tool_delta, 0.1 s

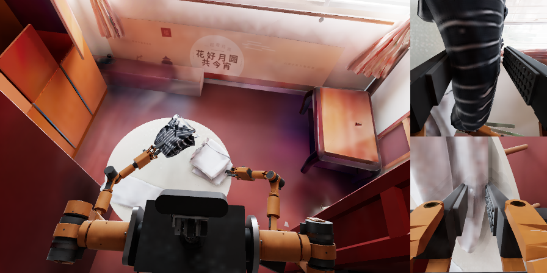R 161 1392 582, -58 73 35, 63 68 -38, 18. L -240 1267 703, 72 7 69, 5 -100 5, 49. Camera 1421, 1 85 52, 100 -1 0

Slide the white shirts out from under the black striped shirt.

R497524477501500500482 L500500500500500500457
